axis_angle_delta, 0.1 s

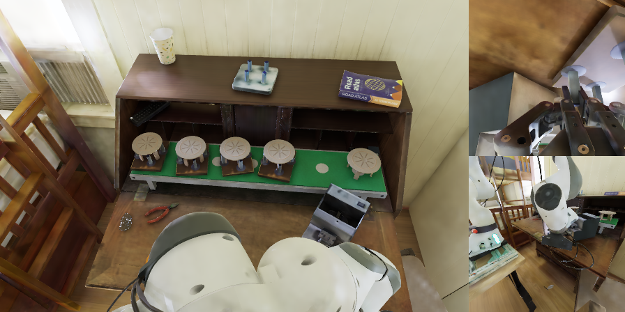R 269 -413 35, 69 16 -71, -23 97 0, 13. Camera -18 -202 947, 64 -1 -77, -6 -100 -4

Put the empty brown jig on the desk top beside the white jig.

position: 0.1 0.1 4.3; rotation: 0.66 -0.67 -0.33 0.4; gripper: 0.0
